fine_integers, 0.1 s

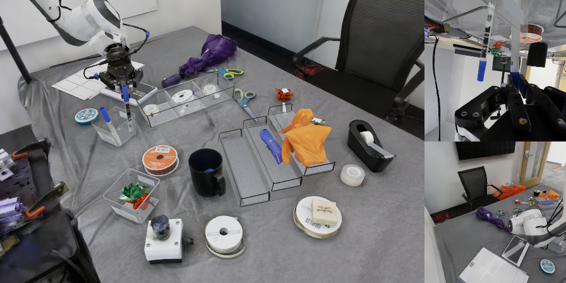R 459 24 150, -29 -91 -30, 96 -26 -13, 15. Camera 273 -745 601, 39 64 -66, 82 -57 -6
45866,2372,14961,16297,13666,-13150,1472

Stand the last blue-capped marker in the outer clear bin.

46543,2394,13902,16462,13660,-13068,41
